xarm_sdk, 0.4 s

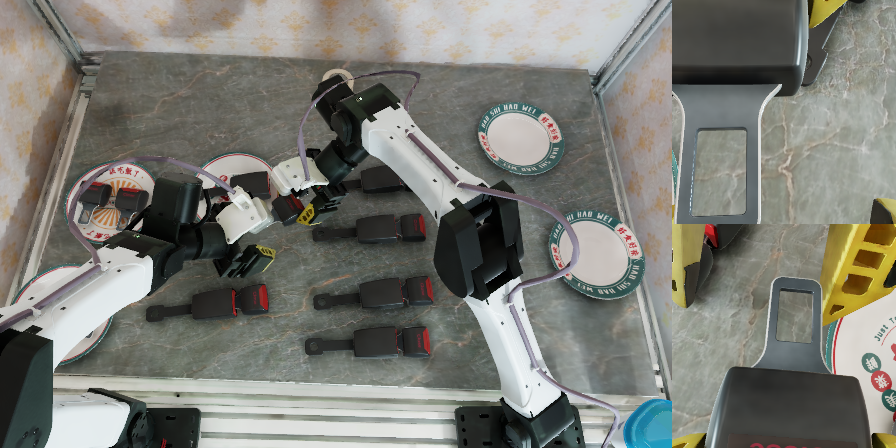R 356 61 105, -35 64 -68, 82 56 11, 53. L 305 119 82, 33 -66 -68, -87 -49 5, 61. Camera 3 8 839, 40 -2 -92, -1 -100 2
right.set_servo_cartesian([355.7, 60.9, 105.2, 171.2, -46.6, 130.8])
right.set_gripper_position(481)
left.set_servo_cartesian([304.8, 118.7, 81.8, 175.5, -47.2, -57.5])
left.set_gripper_position(550)

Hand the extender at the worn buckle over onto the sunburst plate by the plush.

right.set_servo_cartesian([355.9, 60.9, 105.3, 171.1, -46.6, 130.9])
right.set_gripper_position(115)
left.set_servo_cartesian([323.0, 114.7, 100.7, 180.0, -49.8, -59.2])
left.set_gripper_position(541)
